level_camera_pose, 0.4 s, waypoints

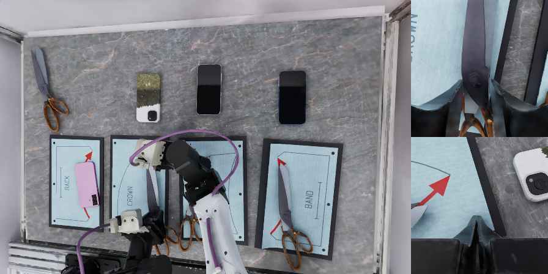R -263 656 -50, -88 40 25, 27 1 96, 0. L -277 646 -249, -10 72 69, 99 -2 17, 31. Camera 681, -19 98 -3, 98 19 0
R434664238412540525527501596000 L431662188490572569599498517031

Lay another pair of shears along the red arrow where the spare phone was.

R435665237413542525528501596000 L429664187488572568599501517012
